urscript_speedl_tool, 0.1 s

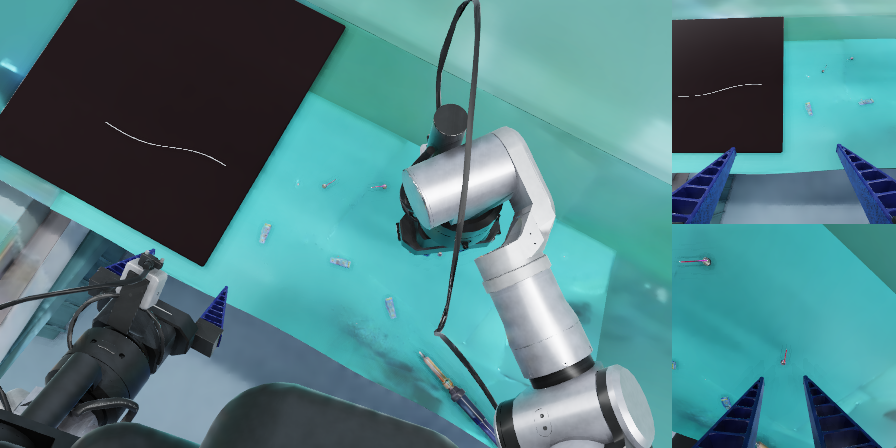R 143 1074 209, 1 100 0, 99 -1 13, 41. L -188 1016 166, 37 58 73, 89 0 -45, 103. Camera 1113, 0 98 22, 100 0 0

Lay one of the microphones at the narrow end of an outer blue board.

speedl(in_tool([0.000, 0.000, 0.000, 0.00, 0.00, 0.00]), a=5) # right
rq_move(161) # right
speedl(in_tool([0.000, 0.000, 0.000, 0.00, 0.00, 0.00]), a=5) # left
rq_move(0) # left
